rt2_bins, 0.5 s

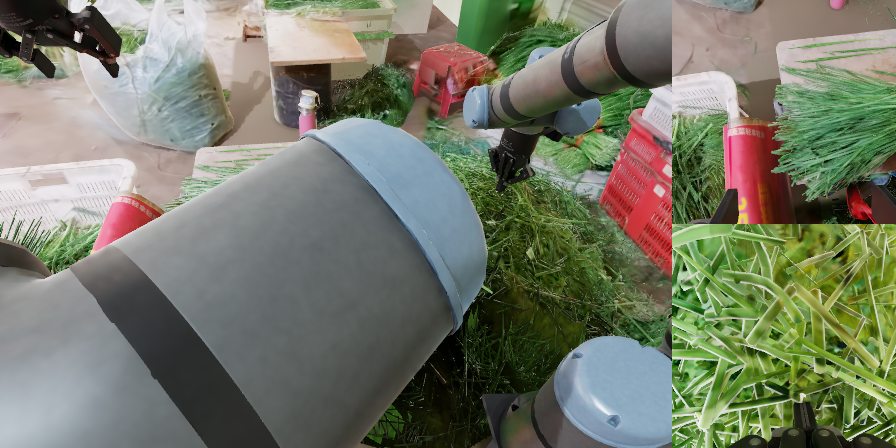R 569 -398 50, 0 0 -100, -90 -43 0, 3. L 375 374 418, 47 1 -88, 1 -100 0, 88. Camera -188 23 658, 72 -1 -69, -1 -100 0

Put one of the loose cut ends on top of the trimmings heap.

0 129 130 144 128 128 128 208 128 128 128 128 128 128 0
